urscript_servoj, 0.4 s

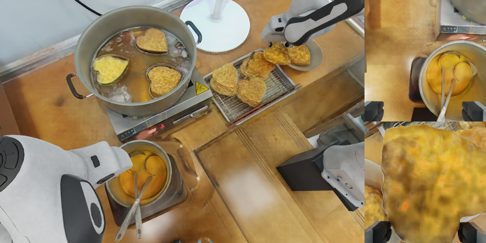R joints -28 40 11 -117 -17 155 -109, 556 -518 129, -1 1 -100, 50 87 0, 69. L joints 0 -38 0 -159 1 121 44, 329 370 429, -1 2 -100, 0 -100 -2, 78. Camera 212 206 928, 28 -16 -95, -50 -87 0
servoj([-0.4830, 0.7022, 0.1939, -2.0433, -0.2893, 2.7041, -1.8983]) # right
rq_move(28) # right
servoj([-0.0075, -0.6558, -0.0044, -2.7710, 0.0169, 2.1046, 0.7699]) # left
rq_move(0) # left

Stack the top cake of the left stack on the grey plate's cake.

servoj([-0.5842, 0.7198, 0.1982, -2.0058, -0.3010, 2.6936, -2.0233]) # right
rq_move(27) # right
